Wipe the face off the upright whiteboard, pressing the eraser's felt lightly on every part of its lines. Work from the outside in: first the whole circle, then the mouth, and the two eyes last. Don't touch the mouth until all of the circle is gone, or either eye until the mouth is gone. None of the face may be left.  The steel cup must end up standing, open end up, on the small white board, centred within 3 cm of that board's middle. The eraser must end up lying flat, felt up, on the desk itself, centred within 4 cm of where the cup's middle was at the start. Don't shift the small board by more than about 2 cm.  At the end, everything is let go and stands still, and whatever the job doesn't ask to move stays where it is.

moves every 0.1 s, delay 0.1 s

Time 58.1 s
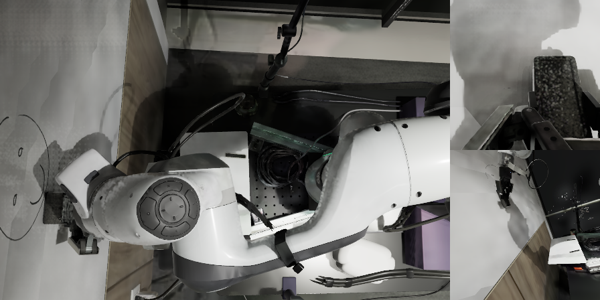C583 R432694248441581499498498400050e588653271

R492475481503503500490
R492471484502503500490
R492469487502503500490
R492467492502503499490
R493465496503503499490
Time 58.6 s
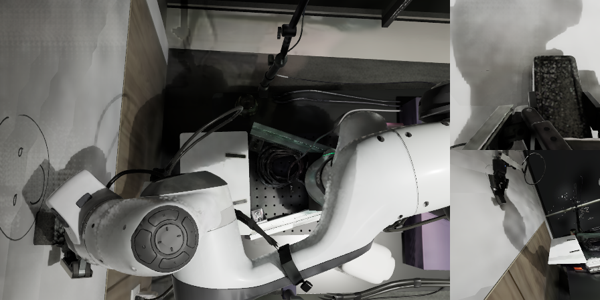C583 R432686241440580499499498400050e586653270

R493464499503503499490
R493463500503503500490
R493463501503503500490
R493463502503503500490
R493463502503503499490
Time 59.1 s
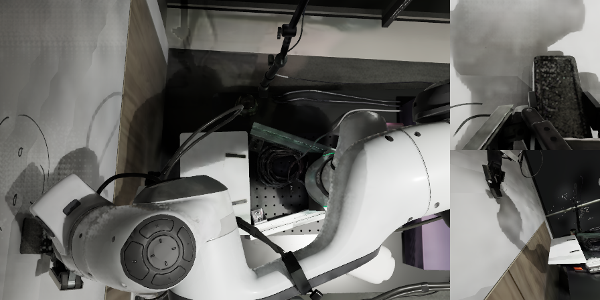C583 R432676239440580499498498400050e584653269

R493464503503503499490
R493464503503503499490
R493464504503502499490
R493464504503502500490
R493464505503502500490
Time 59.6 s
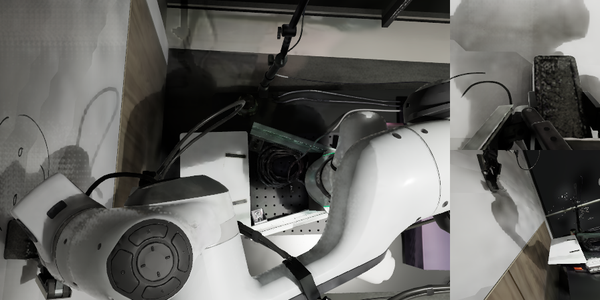C583 R432664238441580499498497400050e581653269

R501468504503502500490
R509471504503502499490
R518485511503502499490
R526497517503502498490
R529518533503502498490
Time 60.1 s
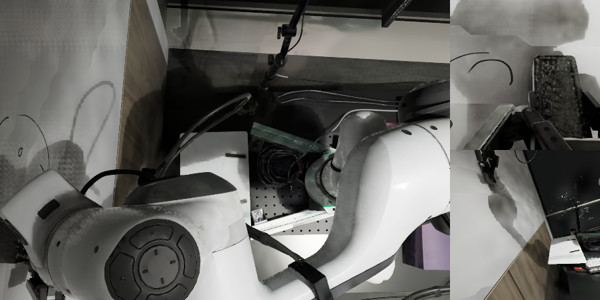C583 R434654239440580499498497400050e580653269

R531536547503502498490
R526554561502502499490
R520564567
R515569568
R512570565
